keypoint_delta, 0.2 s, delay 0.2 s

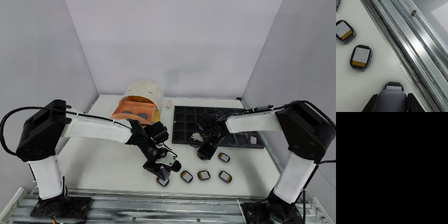R 200 648 430, -12 99 11, -57 2 -82, 66. L -1 593 292, 48 81 -33, -54 -1 -84, 40. Camera 672, 1 66 75, 100 -2 0

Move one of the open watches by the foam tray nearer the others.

R496504498493502501492498491 L499520498499500502495500491
